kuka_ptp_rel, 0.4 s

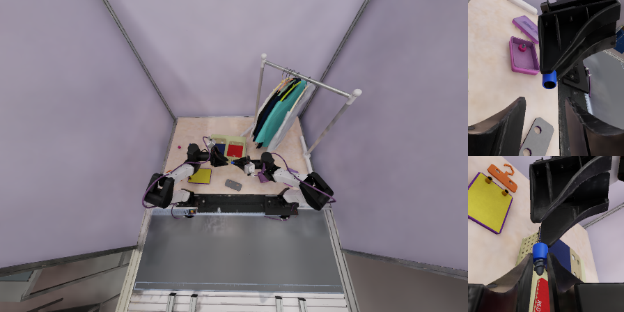R joints 40 72 24 46 -50 -47, 194 4 204, -1 100 -1, 71 1 71, 15. L joints -19 74 28 46 71 -30, 207 60 205, 1 -100 0, -86 -1 52, 41. Camera -164 -15 962, 47 3 -88, 1 -100 -3

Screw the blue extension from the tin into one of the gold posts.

R: PTP_REL {A1 0.00, A2 0.32, A3 0.05, A4 0.44, A5 -0.26, A6 0.17}
R: GRIP(0.0)
L: PTP_REL {A1 -0.62, A2 0.08, A3 0.14, A4 -0.12, A5 -0.90, A6 -0.06}
L: GRIP(41.9)
